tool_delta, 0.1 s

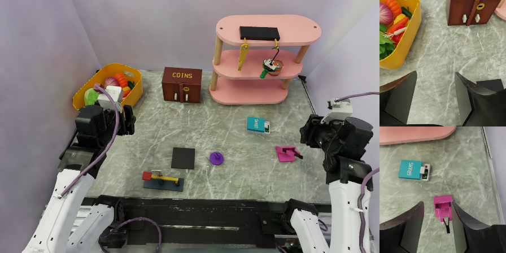R 405 607 389, 9 42 90, 100 -1 -9, 40. L -215 594 431, 17 35 92, 98 -1 -18, 55. Camera 846, 1 83 55, 100 -1 0

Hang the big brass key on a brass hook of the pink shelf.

done
